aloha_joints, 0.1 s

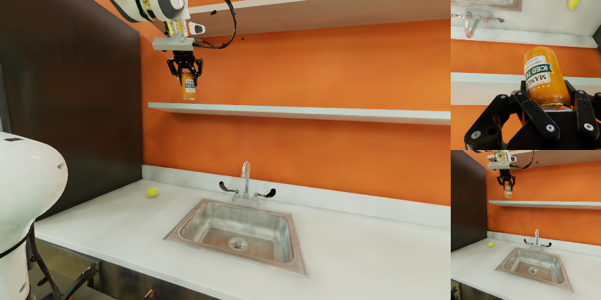R joints 14 -21 -13 -110 -1 125 -8, 580 -13 582, 57 7 -82, -11 99 1, 58. Camera -91 -364 423, 96 25 -15, 26 -96 5
[0.243, -0.359, -0.235, -1.919, -0.022, 2.178, -0.142, 0.66]

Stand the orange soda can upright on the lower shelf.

[0.232, -0.084, -0.249, -1.541, -0.003, 2.074, -0.086, 0.20]
